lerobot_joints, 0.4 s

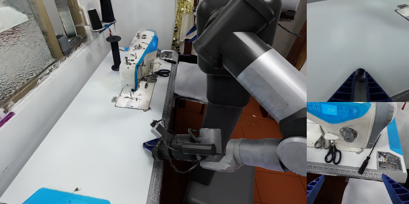R joints 55 -47 -45 -126 -110 47 -145, 237 -421 200, 74 30 -60, 38 -92 2, 103. L joints 50 34 -20 -116 63 -16 134, 192 277 20, 88 -7 -47, -8 -100 0, 19. Camera -20 658 652, 31 -67 -67, -91 -41 -1
{"right_j1.pos": 54.9, "right_j2.pos": -46.8, "right_j3.pos": -44.7, "right_j4.pos": -126.1, "right_j5.pos": -109.5, "right_j6.pos": 47.1, "right_j7.pos": -144.9, "right_grip.pos": 100, "left_j1.pos": 49.6, "left_j2.pos": 34.1, "left_j3.pos": -19.5, "left_j4.pos": -116.4, "left_j5.pos": 62.6, "left_j6.pos": -16.1, "left_j7.pos": 133.5, "left_grip.pos": 18}

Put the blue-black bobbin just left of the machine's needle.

{"right_j1.pos": 54.9, "right_j2.pos": -46.8, "right_j3.pos": -44.7, "right_j4.pos": -126.1, "right_j5.pos": -109.5, "right_j6.pos": 47.1, "right_j7.pos": -144.9, "right_grip.pos": 100, "left_j1.pos": 49.3, "left_j2.pos": 33.8, "left_j3.pos": -19.5, "left_j4.pos": -116.3, "left_j5.pos": 62.6, "left_j6.pos": -15.8, "left_j7.pos": 133.7, "left_grip.pos": 9}
